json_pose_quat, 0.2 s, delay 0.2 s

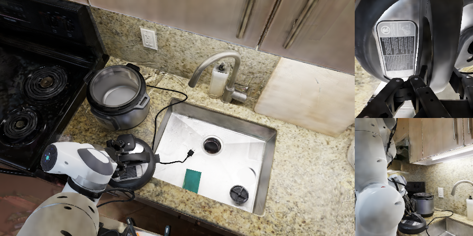R 348 251 241, 36 -28 -89, 87 45 20, 28. Camera 142 -7 1114, 44 11 -89, 26 -97 0
{"arm": {"position": [0.348, 0.251, 0.241], "rotation": [0.233, 0.524, 0.819, -0.025], "gripper": 0.028}}

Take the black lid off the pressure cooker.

{"arm": {"position": [0.350, 0.253, 0.241], "rotation": [0.232, 0.526, 0.818, -0.023], "gripper": 0.000}}
